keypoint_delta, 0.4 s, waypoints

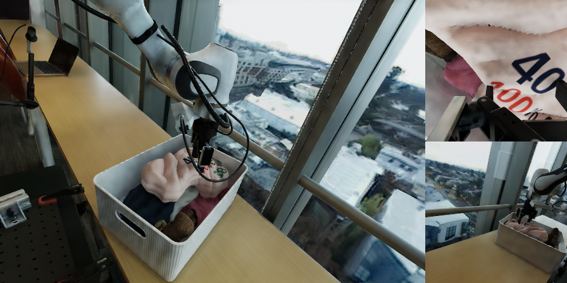R 37 392 540, -1 100 -2, -27 2 96, 72. Camera 552, 11 49 87, 98 -22 0

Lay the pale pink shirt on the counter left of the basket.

R496511499501503511503499502
